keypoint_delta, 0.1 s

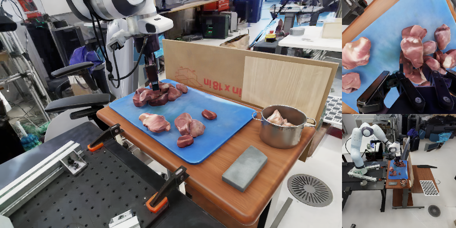R -85 278 629, 2 100 1, -12 -1 99, 45. Camera 358, -6 54 84, 99 11 0

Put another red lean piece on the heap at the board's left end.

R504480461478500493509502502
